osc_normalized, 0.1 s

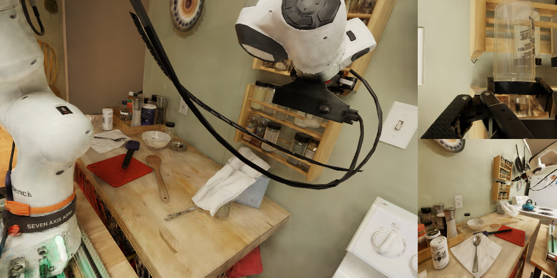R 552 -309 471, 92 14 -37, -15 99 -1, 50. Camera -83 -518 522, 69 62 -37, 71 -68 19

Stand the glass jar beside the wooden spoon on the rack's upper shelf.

[0.042, 0.006, 0.017, -0.021, -0.126, 0.013, 0.76]
